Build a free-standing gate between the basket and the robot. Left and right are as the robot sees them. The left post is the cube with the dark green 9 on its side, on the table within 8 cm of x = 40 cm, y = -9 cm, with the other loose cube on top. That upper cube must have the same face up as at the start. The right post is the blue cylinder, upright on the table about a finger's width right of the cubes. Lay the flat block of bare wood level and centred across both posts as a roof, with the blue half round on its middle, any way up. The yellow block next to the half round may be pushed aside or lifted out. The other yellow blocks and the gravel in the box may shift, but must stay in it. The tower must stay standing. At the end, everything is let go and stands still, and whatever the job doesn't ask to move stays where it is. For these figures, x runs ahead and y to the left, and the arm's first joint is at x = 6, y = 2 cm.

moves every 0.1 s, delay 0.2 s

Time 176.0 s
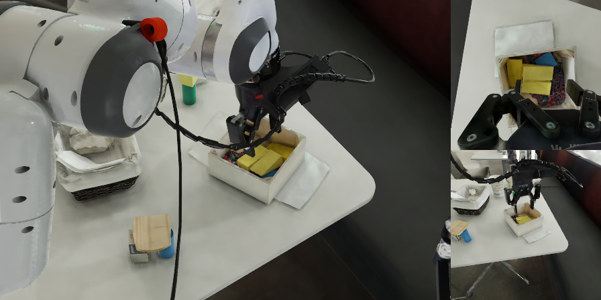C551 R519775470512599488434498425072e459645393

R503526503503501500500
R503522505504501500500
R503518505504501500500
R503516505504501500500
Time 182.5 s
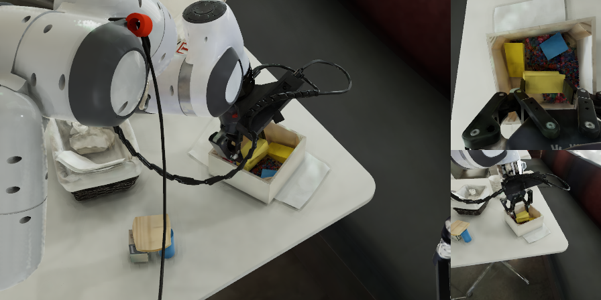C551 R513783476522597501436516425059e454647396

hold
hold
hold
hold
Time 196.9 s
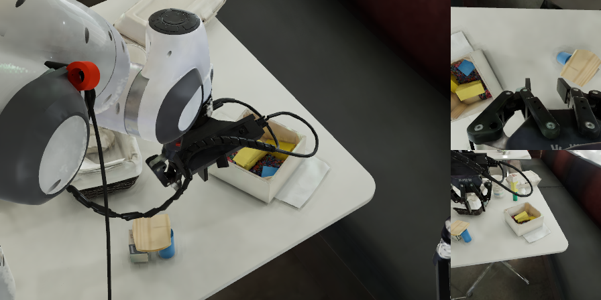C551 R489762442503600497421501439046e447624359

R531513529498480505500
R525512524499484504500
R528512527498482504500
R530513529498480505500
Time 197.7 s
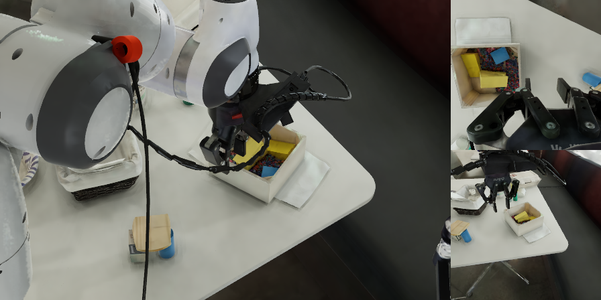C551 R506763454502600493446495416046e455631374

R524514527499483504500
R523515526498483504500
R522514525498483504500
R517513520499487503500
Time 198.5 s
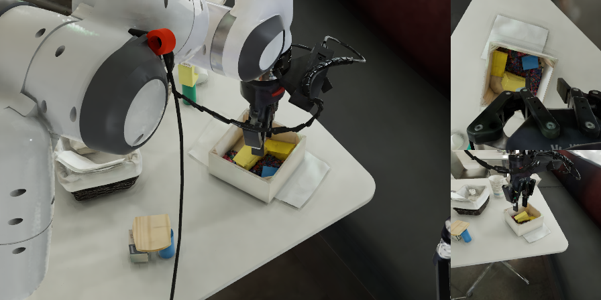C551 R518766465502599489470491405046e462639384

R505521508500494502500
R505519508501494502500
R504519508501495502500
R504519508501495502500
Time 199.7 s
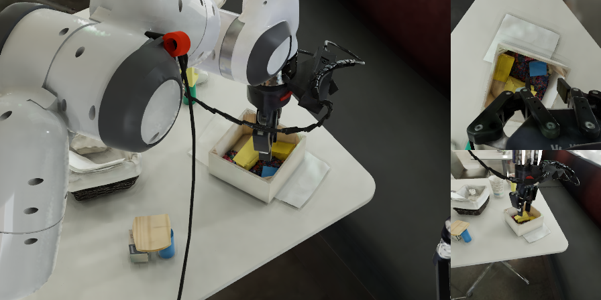C551 R520772466502599488476488404046e464644388

R501505504
R500502503
R498499503
R498498502
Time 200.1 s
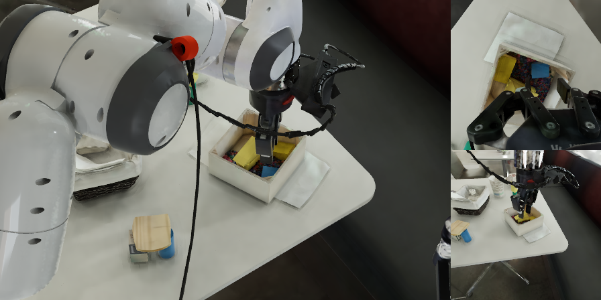C551 R521774467501599489478489403046e466645389

R498498501
R498499499
R498499499
R498499499
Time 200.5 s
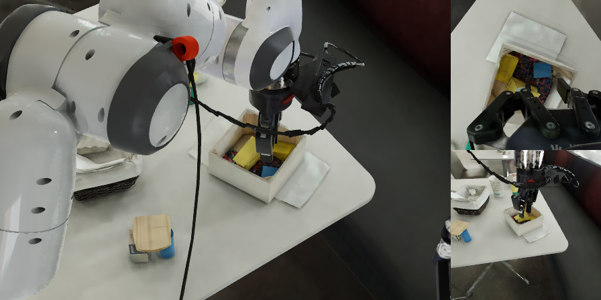C551 R521774468501599489478490403046e466645389

R499499499
R499499498
R499499498
R499499498
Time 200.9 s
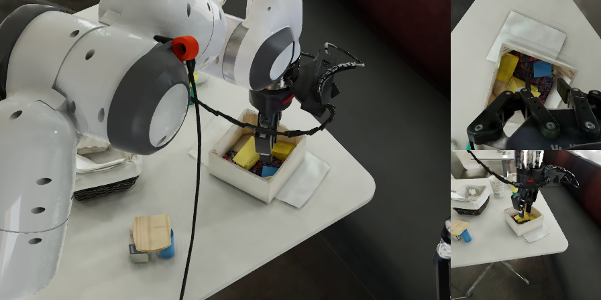C551 R521774468501599490477490403046e466645389

R498511496501498500500
R497520494501496501500
R497525493502496501500
R499527493501497501500
R500526494
R501522496
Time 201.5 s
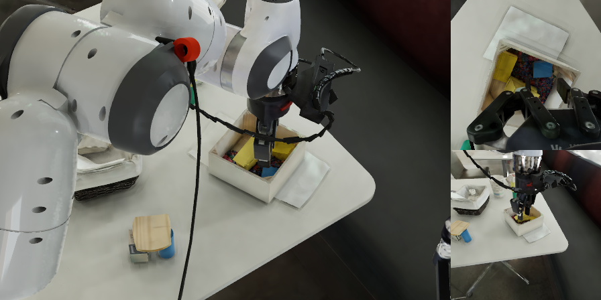C551 R520779467500600491481491402046e467646390

R501518498
R501515499
R501513499
R501513498
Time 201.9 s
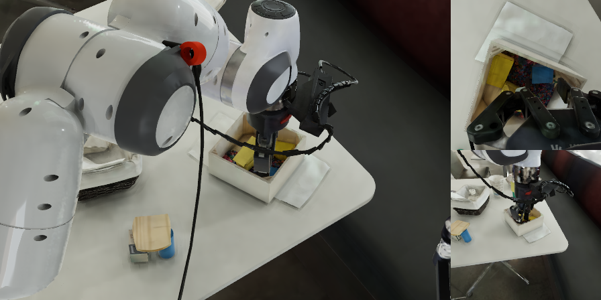C551 R520784465500600491482491402046e468648391

R501513498
R502513498
R501510498
R501507499
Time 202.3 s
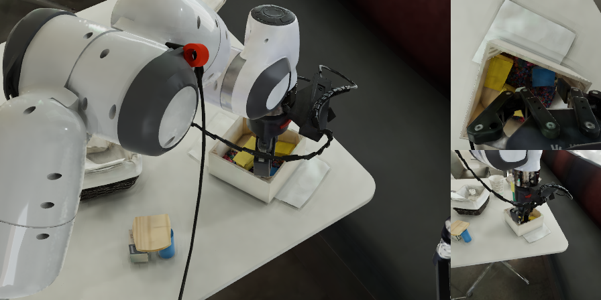C551 R520786465500600491482491402046e468649392

R501505500
R501504500
R501504500
R501504500
R501504499
R500504499
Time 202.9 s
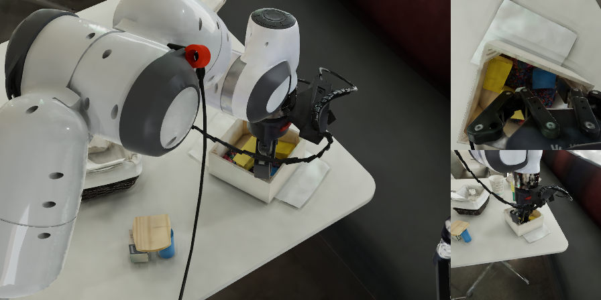C551 R520788465500600491482491402046e469650392

R499503499
R499503499
R499503499
R499503499
R499503499
R499503499500500500494
R499503499500500500494
R499503498
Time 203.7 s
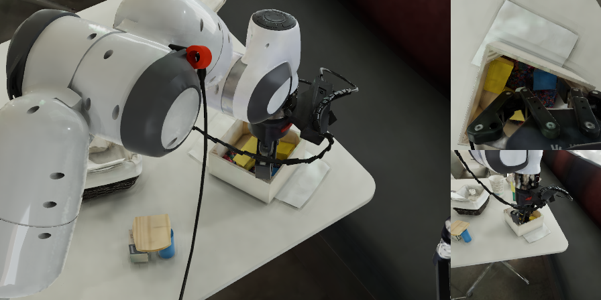C551 R521788465500600492482492402044e469650392

R498501499
hold
hold
hold
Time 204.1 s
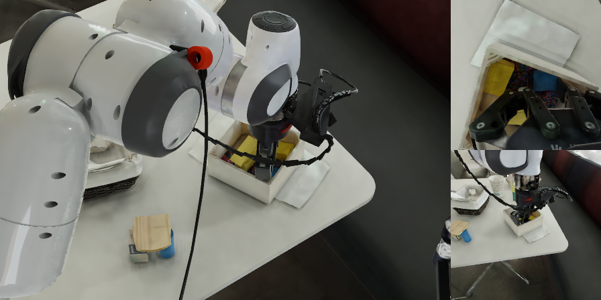C551 R520789465500600491482492402039e469650392

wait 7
R500499499500500500460
R500499499500500500460
R500499499500500500464
R500499499500500500465
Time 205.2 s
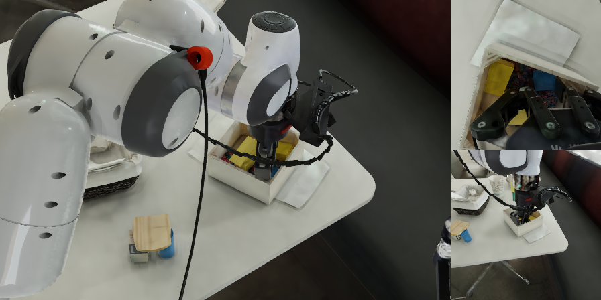C551 R520789465500600491482492402035e469650392

R500499499500500500465
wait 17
R501491502
R500483503
R501460505
R501438507
R493432500499505501490
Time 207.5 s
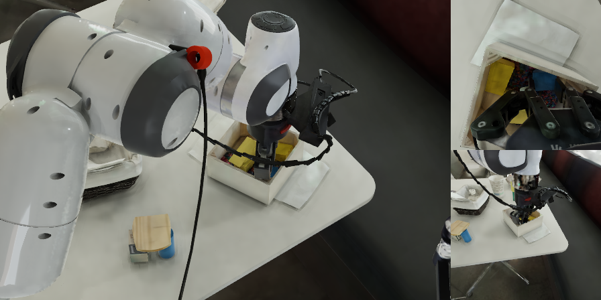C551 R520788465500600492482492402035e468649391

R485434494499510501490
R472454484499516501490
R462472476499521501490
R465486477499519501490
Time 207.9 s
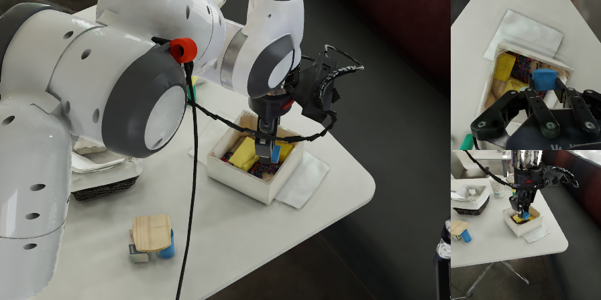C551 R519770465499600493476493403035e464641385

R463491475499520500490
R464490475501522499490
R471490482502519499490
R469488481502521499490
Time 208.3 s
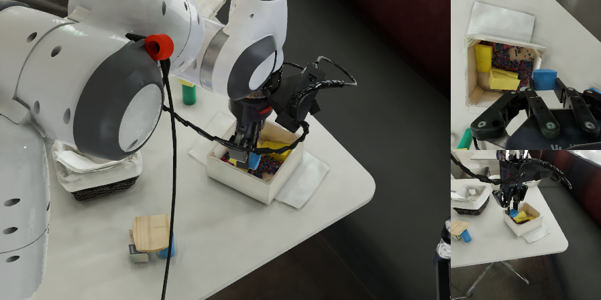C551 R508768456496599491458490410035e459635378

R467487479502523499490
R472488484502519498490
R469487482502520498490
R467487481503522498490
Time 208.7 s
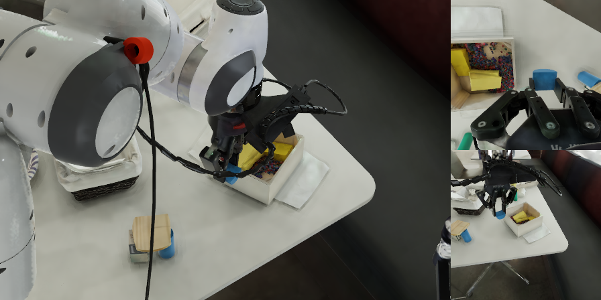C551 R499767449494599492442490419035e455630372

R473488485503519498490
R470487483503521499490
R468486482503523499490
R473487486503519499490
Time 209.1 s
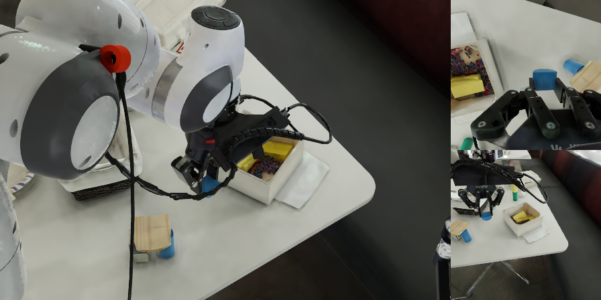C551 R491767443493600493430490429035e451627366

R471486485503520498490
R468486483503522498490
R472487488503519498490
R472488488503519498490
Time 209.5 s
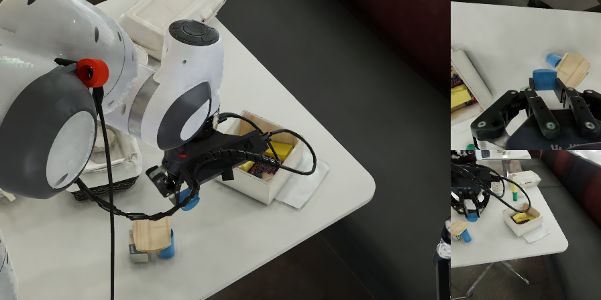C551 R482765434492600495417490446035e447623358

R475488491504519499490
R477489493504518499490
R483489497503514499490
R488494501503510498490
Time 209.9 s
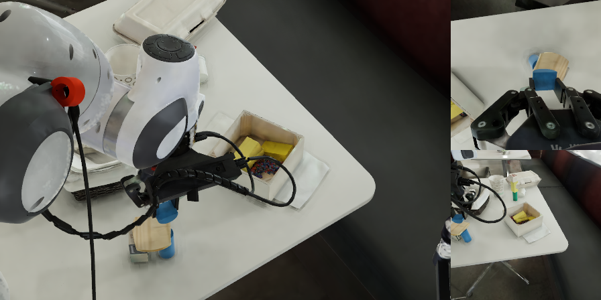C551 R474765428492600497409491460035e443621350

R492498506503507498490
R494502508503505499490
R495503509502504499490
R496503510502504499490
